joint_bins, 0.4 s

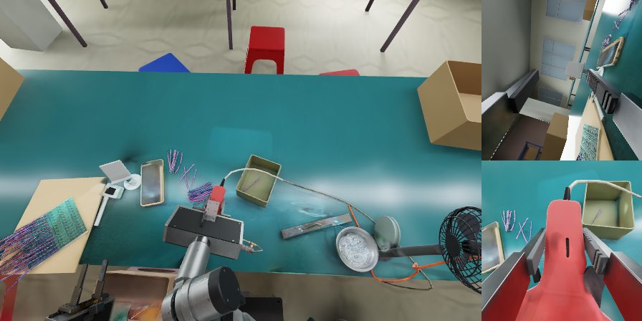R joints 143 -128 -116 -69 -31 97 48, 484 16 192, 70 -5 -71, -22 -97 -14, 36. L joints -62 -43 155 -102 120 85 -54, 315 348 131, 97 -12 19, 16 -23 -96, 55. Camera 334 -58 767, 43 1 -90, 0 -100 -1

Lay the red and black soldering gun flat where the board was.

128 128 128 128 128 128 128 66 122 110 129 128 132 123 142 154
